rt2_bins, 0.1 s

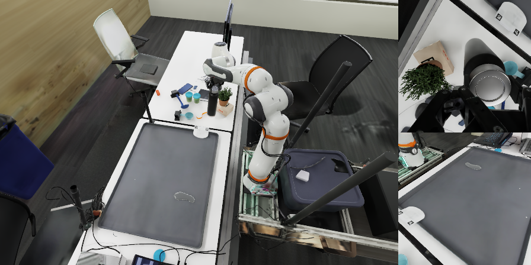R 353 -479 329, 2 -1 -100, 83 56 1, 57. Camera 261 591 1258, 11 -59 -80, -98 -19 1

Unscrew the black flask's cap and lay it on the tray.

0 130 138 131 128 128 126 206
